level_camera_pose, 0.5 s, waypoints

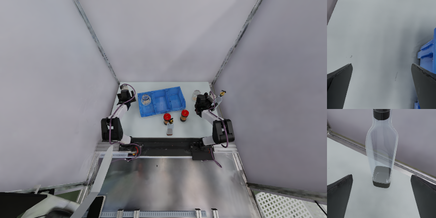R 431 789 545, 87 14 48, 49 -1 -87, 88. L -341 823 608, -29 54 79, 95 3 32, 87. Camera 977, 0 86 52, 100 0 0
R608697386587514548549499413088 L415706402471554579595503532087

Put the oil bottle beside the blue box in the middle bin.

R608697386587514547548498412088 L408697406469546583594501534088
